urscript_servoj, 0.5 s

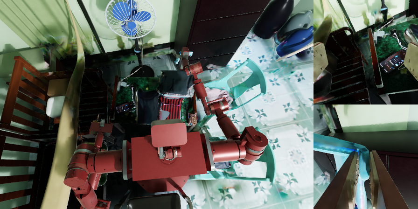R joints 154 -95 -104 -45 -12 49 -61, 769 -221 441, 89 -7 -44, 43 -11 89, 9. L joints 121 86 -75 -116 40 24 -19, 329 411 331, 92 -1 -39, -15 -94 -31, 74. Camera -35 42 1453, 36 -2 -93, -9 -100 -1
servoj([2.6960, -1.6615, -1.8147, -0.7810, -0.2114, 0.8516, -1.0714]) # right
rq_move(224) # right
servoj([2.1039, 1.4996, -1.3003, -2.0286, 0.6922, 0.4142, -0.3307]) # left
rq_move(0) # left

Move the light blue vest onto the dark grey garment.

servoj([2.5662, -1.5758, -2.0289, -1.0450, -0.1567, 1.0205, -0.8937]) # right
rq_move(255) # right
